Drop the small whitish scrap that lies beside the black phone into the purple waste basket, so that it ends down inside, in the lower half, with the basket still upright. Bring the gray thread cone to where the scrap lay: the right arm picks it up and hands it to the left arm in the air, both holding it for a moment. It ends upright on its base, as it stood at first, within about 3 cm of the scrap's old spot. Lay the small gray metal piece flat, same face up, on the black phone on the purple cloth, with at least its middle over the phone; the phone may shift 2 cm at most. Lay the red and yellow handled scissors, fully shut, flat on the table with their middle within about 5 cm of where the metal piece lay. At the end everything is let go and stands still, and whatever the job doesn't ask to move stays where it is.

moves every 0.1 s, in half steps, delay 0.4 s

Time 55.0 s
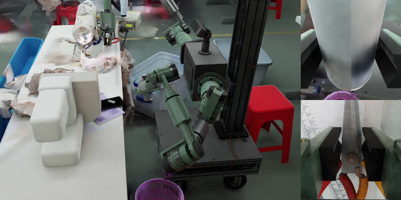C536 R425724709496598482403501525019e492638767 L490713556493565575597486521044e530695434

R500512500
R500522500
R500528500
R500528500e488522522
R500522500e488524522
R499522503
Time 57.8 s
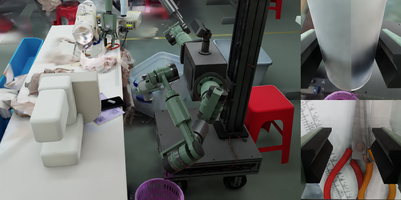C536 R428725709496598481403501525037e492641773 L490713556493565575597486521044e530695434

R506490501
hold
hold
hold
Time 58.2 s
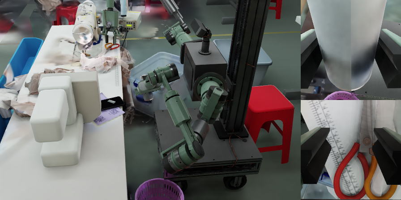C536 R431721710496598481403500525040e493641774 L490713556493565575597486521044e530695434

L482498513502502503490e487500506
L434490546513504509490e452502518
L378488581521504515490e416512536
L346500601526504519490e396528548
L343518603526504519490e393544555
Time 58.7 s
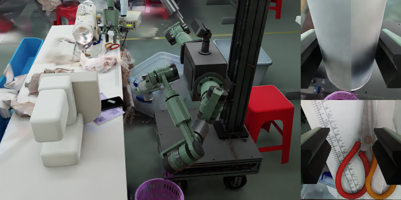C536 R431720710496598481403500525040e494641774 L490713556493565576597486521044e528695434

L368530587523500514490e414552551
L418528554514498508490e447540533
L469514522e479518515
L496504505
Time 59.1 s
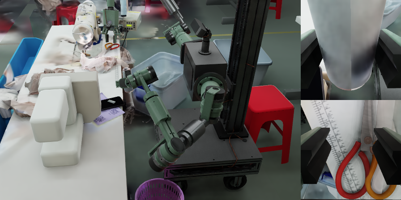C536 R431720710495598481403500525040e494641774 L463711573487550585599496517044e513699441

hold
hold
hold
L501512497
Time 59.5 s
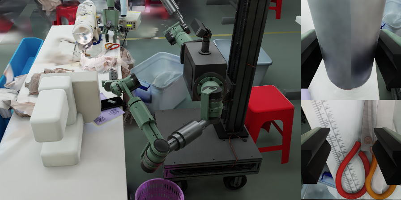C536 R431720710495598481403500525040e494641774 L448716583485542589599500517044e502706447

L501524497
L501528497
L502528496
L501524497
L499520498
L499516498
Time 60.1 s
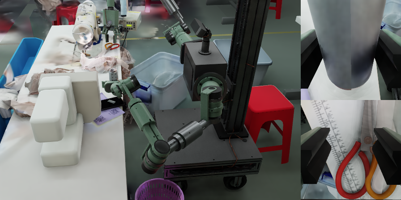C536 R431720710495598481403500525040e494641774 L448718583485541590599500517044e503707447

L500512500
L500508500
L502504499500500500533
L500502500500500500533
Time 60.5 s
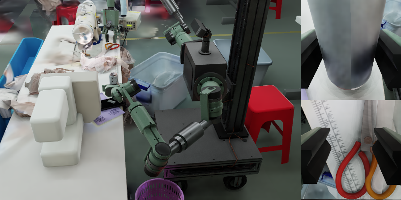C536 R431720710495598481403500525040e494641774 L448723582485541590599500517044e504709446

L500502500500500500530
L500500500500500500513
hold
hold
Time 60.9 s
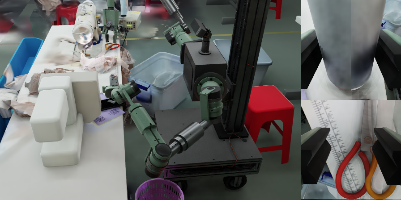C536 R431720710495598481403500525040e494641774 L448724582485541590599500517054e504709446

hold
hold
L502494492
L504488483
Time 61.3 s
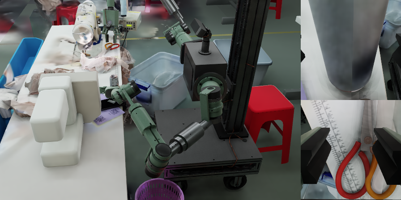C536 R431720710495598481403500525040e494641774 L448724582485541590599500517076e505709446

L502482485
L501478487
L503478486
L502476485
L503476486
L503474486
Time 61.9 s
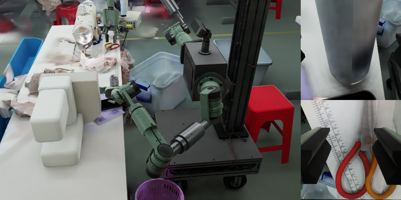C536 R431720710495598481403500525040e494641774 L448722580485542590599500517076e506709445

L501478487
L501478487
L503476486
L503476486
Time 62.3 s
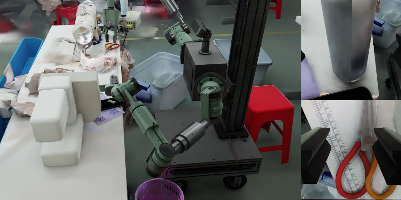C536 R431720710495598481403500525040e494641774 L449717577485542590599500517076e507707444

L501476487
L500476486
L502476485
L501478487
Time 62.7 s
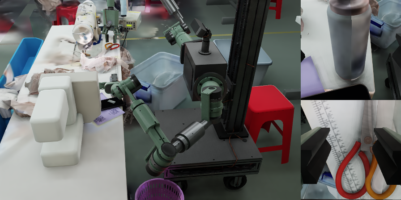C536 R431720710495598481403500525040e494641774 L450712574485542590599500517076e508706443

L501488494
L502496499
hold
hold
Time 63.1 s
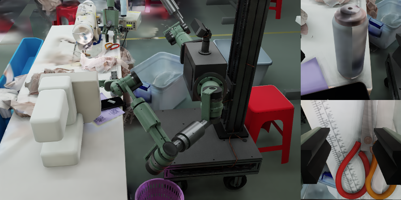C536 R431720710495598481403500525040e494641774 L450708571485542590599500517076e509704442

hold
hold
hold
hold
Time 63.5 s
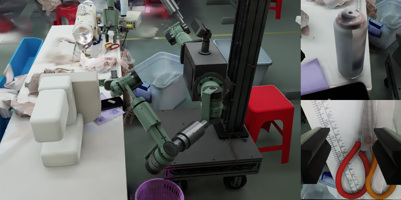C536 R431720710495598481403500525040e494641774 L450706570484542590599500517076e509704442

hold
hold
hold
hold
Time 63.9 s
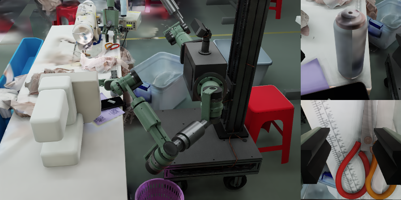C536 R431720710495598481403500525040e494641774 L450706570484542590599500517076e509704442

hold
hold
hold
hold
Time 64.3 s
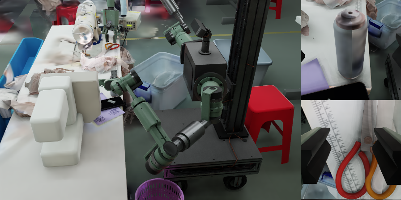C536 R431720710495598481403500525040e494641774 L450706570484542590599500517076e509704442

done
